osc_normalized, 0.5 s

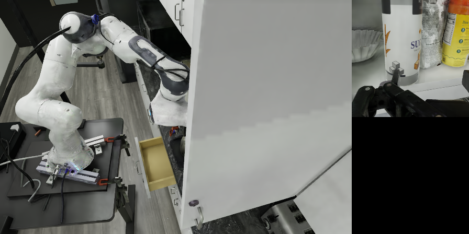R 735 -103 598, 99 -3 -12, -3 -100 0, 86. Camera 438 -577 1162, 5 66 -75, 100 -8 0

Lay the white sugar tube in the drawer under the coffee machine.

[-0.003, -0.001, -0.005, 0.000, 0.000, 0.000, -0.96]
